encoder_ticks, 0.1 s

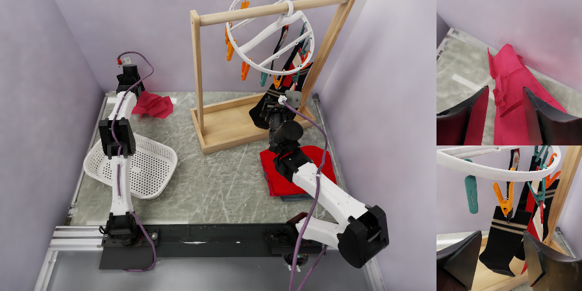R joints 30 64 48 30 36 -9, 369 -209 368, 98 -11 19, -12 -99 2, 52. L joints 4 153 138 -17 -20 -12, 685 402 95, 78 39 -49, 45 -89 1, 44. Camera -176 5 957, 52 -2 -85, 0 -100 2
2387,2782,2590,2393,2456,1948,52,2093,3787,3620,1858,1820,1912,44

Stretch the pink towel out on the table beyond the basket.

2387,2782,2590,2393,2456,1948,52,2099,3877,3726,1803,1803,1897,44
